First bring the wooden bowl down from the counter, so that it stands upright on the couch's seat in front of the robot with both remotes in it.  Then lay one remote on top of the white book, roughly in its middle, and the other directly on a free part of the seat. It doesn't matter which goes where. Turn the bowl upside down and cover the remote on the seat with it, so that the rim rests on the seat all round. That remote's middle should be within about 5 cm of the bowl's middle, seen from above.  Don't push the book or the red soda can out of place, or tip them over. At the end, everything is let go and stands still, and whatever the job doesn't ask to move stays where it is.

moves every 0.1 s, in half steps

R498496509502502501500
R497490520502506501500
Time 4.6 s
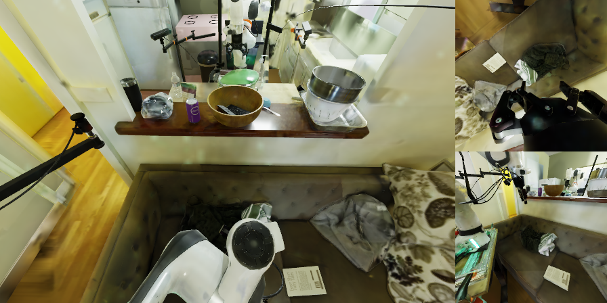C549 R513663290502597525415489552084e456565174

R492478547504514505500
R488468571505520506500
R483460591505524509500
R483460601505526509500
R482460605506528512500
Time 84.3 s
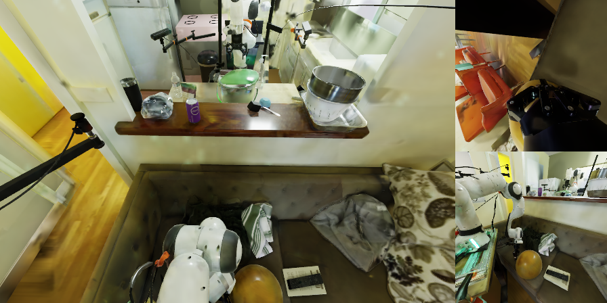C549 R507803245535574442473567569000e484639281

R527500514
R530500513
R527500511
R524500508
R515498507
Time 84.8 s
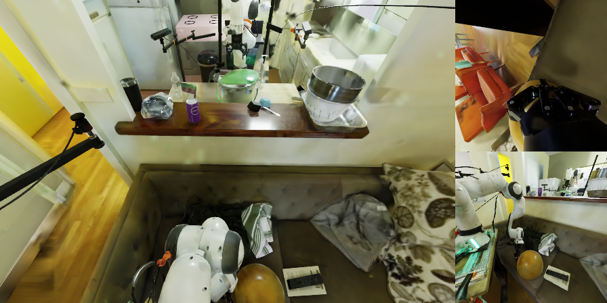C549 R510803246535574443473567570000e485639281

R506496505
R495486506
R483476509
R469450517500496503514
R459424524499496502511
R457388533499496502527
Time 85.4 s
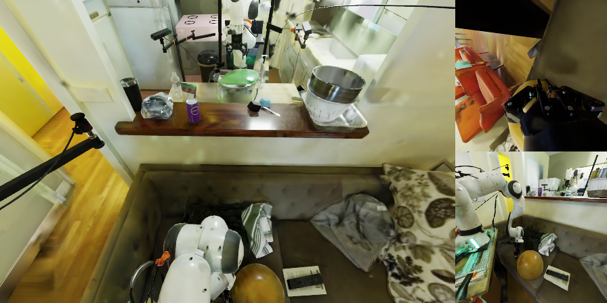C549 R506801249534575444472565570013e485635281

R459360539497496500517
R466342544497498500540
R472330546496498499532
R478340538497498500540
R482352529496498502535
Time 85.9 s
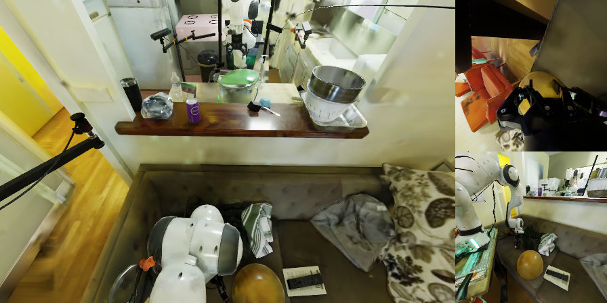C549 R500779261536575444472566570056e483615277

R489382514496498502533
R493408502496500502524
R498440493496500502515
R500460487496500505506
R501474486
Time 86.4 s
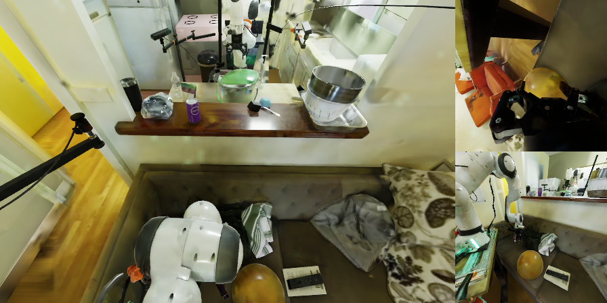C549 R499768264536575444472566570084e482604273

R501478486
R500478487
R499478489
R499480492
R501484496
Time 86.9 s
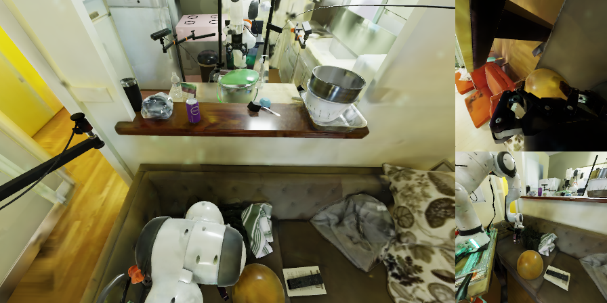C549 R498766262535575443471566569084e483602272

R501490498
R501496498
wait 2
R500504500
R499504502
R499504502
R500504503
R502504501
R502504501
R502504501
R502504501
R502504501
R502504501
R502504501
R502504501
R500504503
R500504503
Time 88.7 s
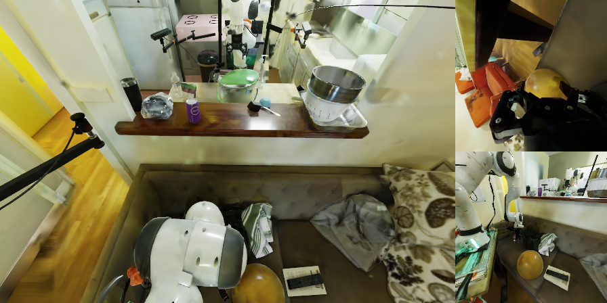C549 R498765262535575443471566569084e484601271

hold
hold
hold
hold
hold
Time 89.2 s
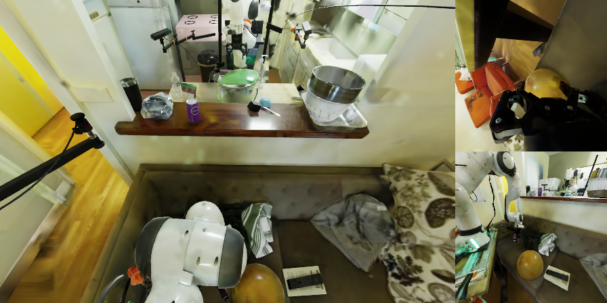C549 R499765262535575443471566569084e484601271

done
